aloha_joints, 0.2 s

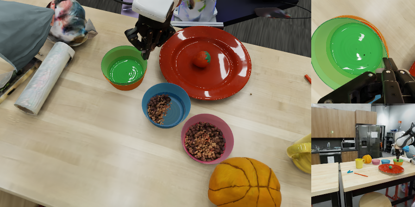R joints -9 -22 -14 -151 -22 139 -33, 396 -195 70, 9 -23 -97, -42 87 -24, 2. Camera 779 -169 540, -45 0 -89, 0 100 0
[-0.160, -0.378, -0.241, -2.644, -0.383, 2.423, -0.571, 0.02]

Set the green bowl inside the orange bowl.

[-0.172, -0.388, -0.244, -2.672, -0.390, 2.462, -0.570, 0.29]
